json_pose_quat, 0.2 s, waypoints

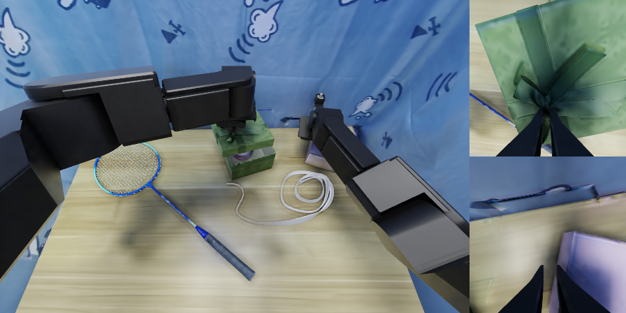R 659 -228 68, 40 -9 -91, -18 -98 2, 14. L 585 32 189, 6 6 -100, 6 -100 -6, 8. Base. Camera 218 23 636, 53 1 -85, 0 -100 -1
{"right": {"position": [0.659, -0.228, 0.068], "rotation": [0.027, 0.974, -0.085, 0.208], "gripper": 0.014}, "left": {"position": [0.585, 0.032, 0.189], "rotation": [0.029, -0.999, -0.030, -0.031], "gripper": 0.008}, "base": [0.000, 0.000, 0.000]}

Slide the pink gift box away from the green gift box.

{"right": {"position": [0.652, -0.250, 0.067], "rotation": [0.021, 0.975, -0.078, 0.208], "gripper": 0.015}, "left": {"position": [0.593, 0.006, 0.182], "rotation": [0.031, -0.999, -0.026, -0.023], "gripper": 0.004}}
